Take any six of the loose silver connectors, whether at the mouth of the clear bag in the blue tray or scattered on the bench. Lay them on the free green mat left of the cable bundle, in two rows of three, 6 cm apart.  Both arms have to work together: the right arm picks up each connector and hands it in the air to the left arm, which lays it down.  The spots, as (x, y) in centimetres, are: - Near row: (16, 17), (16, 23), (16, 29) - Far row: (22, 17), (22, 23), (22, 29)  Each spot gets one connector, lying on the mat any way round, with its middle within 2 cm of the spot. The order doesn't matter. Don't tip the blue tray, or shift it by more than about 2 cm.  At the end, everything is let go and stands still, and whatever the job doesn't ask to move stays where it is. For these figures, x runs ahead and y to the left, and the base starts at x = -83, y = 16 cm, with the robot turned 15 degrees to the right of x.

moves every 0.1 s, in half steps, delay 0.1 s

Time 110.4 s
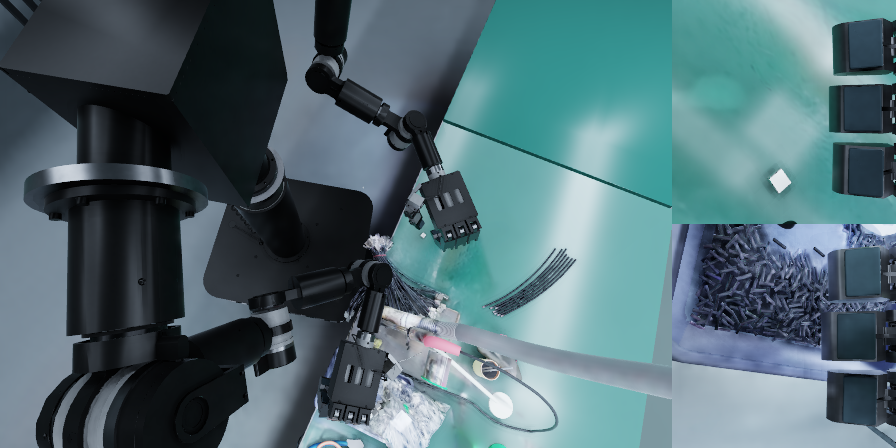C571 R508726219481597512580508559027e465664261 L565714316502599512583505444029e491665408 E500550

R500514500
R500508500
R500504500
hold
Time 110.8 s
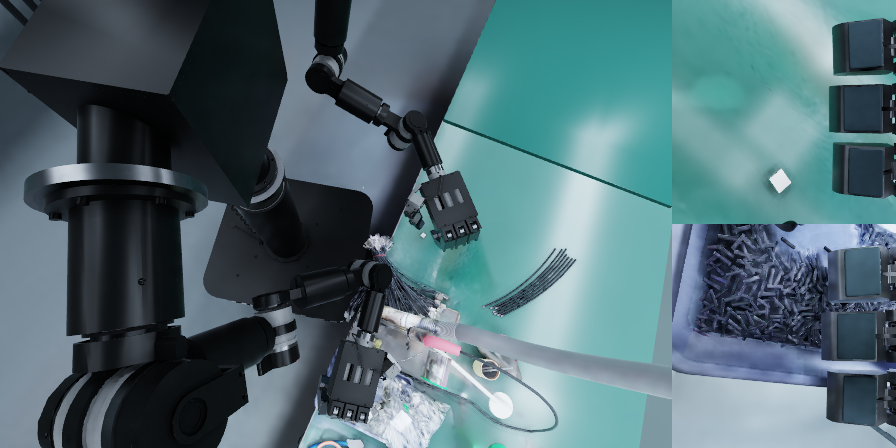C571 R508727218482598511581508558027e466664261 L565714316502599512583505444029e491665408 E500550

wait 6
R502500500
R504500499500496500500
R505500493500484500500
R505500487500472500500
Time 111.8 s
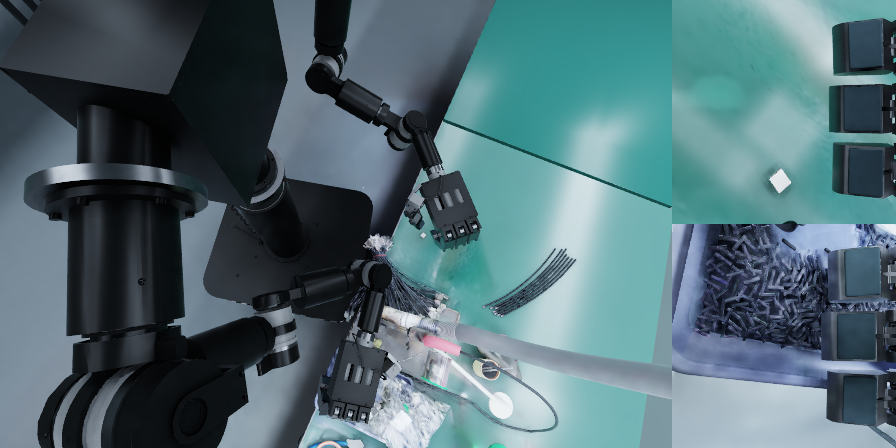C571 R509727218481598511578508563027e463665260 L565714316502599512583505444029e491665408 E500550

R506502480500466500500
R508502478500462500500
R510502478500460498500
R510502478500460500500
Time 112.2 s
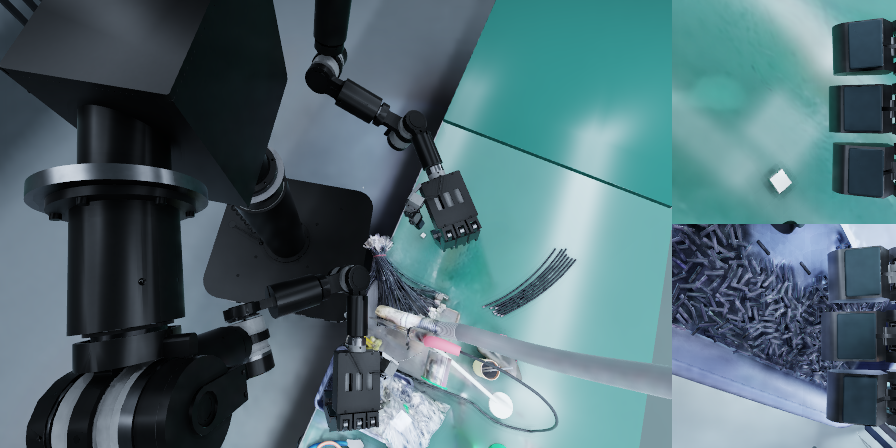C571 R511727214479598506557508582027e448668253 L565714316502599512583505444029e491665408 E500550

R510500478500460500500
R508502478500460500500
R503500485500474500500
R502496491500484500500
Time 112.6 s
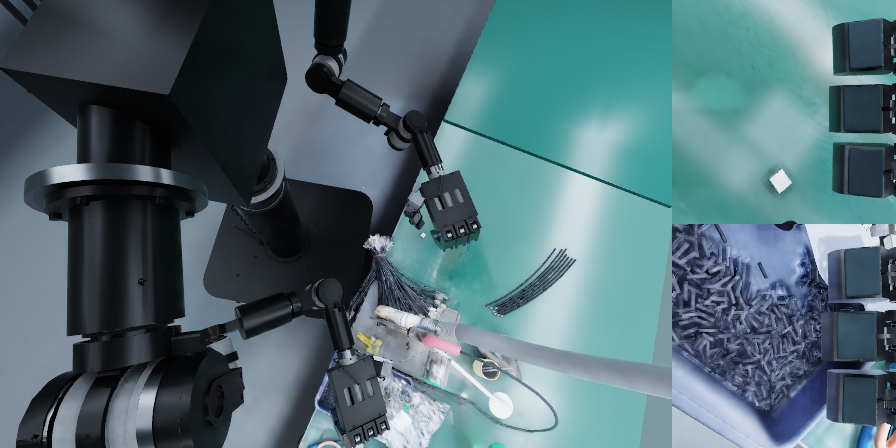C571 R513727210479598501536507593027e435670245 L565714316502599512583505444029e491665408 E500550

R503484495500494500500
R502474498
R511476504505514493500
R520480506507528484500
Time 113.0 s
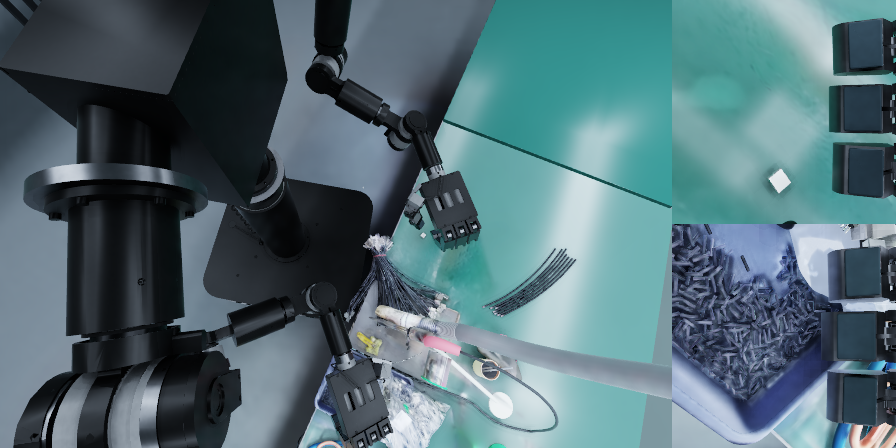C571 R514723209480598501534506594027e433670243 L565714316502599512583505444029e491665407 E500550

R527484511510538479500
R532486514513544477500
R527488511512534481500
R520492508508524488500
